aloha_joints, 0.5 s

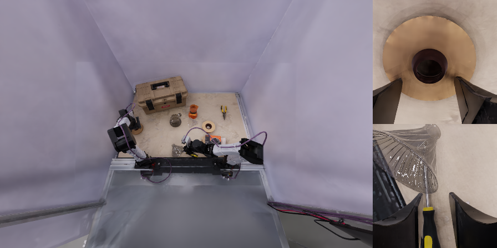R joints 72 77 24 20 4 6, 114 17 56, 32 77 -55, 91 -42 -5, 34. L joints 28 95 55 -27 3 7, 298 455 31, 36 13 -92, 34 -94 0, 69. Camera -162 16 961, 48 -1 -88, 0 -100 1
[0.484, 1.660, 0.966, -0.472, 0.057, 0.123, 0.78, 1.250, 1.340, 0.418, 0.350, 0.066, 0.102, 0.39]

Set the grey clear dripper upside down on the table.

[0.484, 1.610, 1.050, -0.548, 0.075, 0.124, 0.79, 1.243, 1.426, 0.454, 0.452, 0.059, 0.093, 0.39]
